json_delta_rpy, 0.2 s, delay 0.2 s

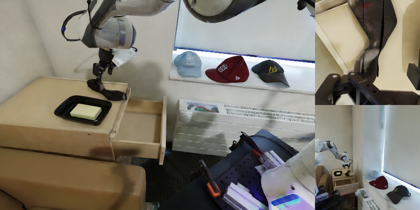R 772 237 116, 26 17 -95, -51 86 1, 72. Camera 81 410 506, 62 -46 -64, -55 -83 7

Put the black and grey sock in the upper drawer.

{"arm": {"position": {"x": -0.4, "y": -0.5, "z": -0.1}, "rotation": {"roll": -0.2, "pitch": 0.2, "yaw": -0.2}}}
